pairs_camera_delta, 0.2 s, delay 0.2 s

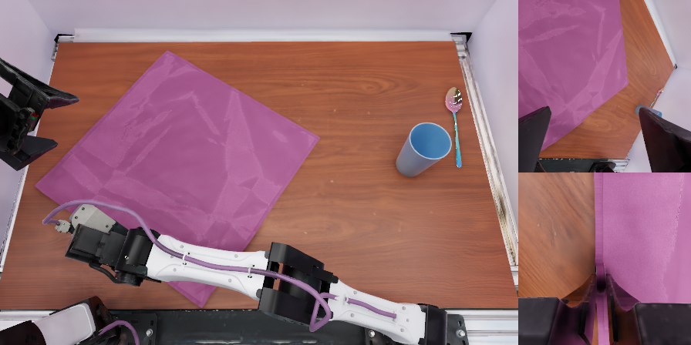R -281 171 827, -46 2 89, 56 -77 30, 8. L -325 -85 618, 21 -35 91, 58 -71 -40, 87. Camera 851, 0 -38 -92

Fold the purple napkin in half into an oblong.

R: position x=-6 y=-3 z=-1 rotation rx=+0.3 ry=-0.9 rz=+0.8 grip=-8 | L: position x=+0 y=+0 z=+0 rotation rx=+0.0 ry=+0.1 rz=+0.0
